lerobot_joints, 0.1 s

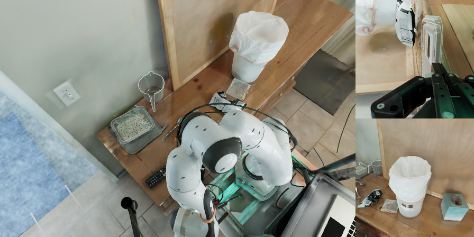R joints 45 45 40 -133 -48 68 100, 161 181 6, 53 -85 -7, -4 6 -100, 2. Camera 9 447 1073, 36 -28 -89, -64 -76 -2
{"j1.pos": 45.2, "j2.pos": 44.7, "j3.pos": 39.7, "j4.pos": -132.7, "j5.pos": -47.5, "j6.pos": 67.9, "j7.pos": 100.1, "grip.pos": 2}

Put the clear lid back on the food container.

{"j1.pos": 44.6, "j2.pos": 43.5, "j3.pos": 40.3, "j4.pos": -133.6, "j5.pos": -47.3, "j6.pos": 68.3, "j7.pos": 99.8, "grip.pos": 0}
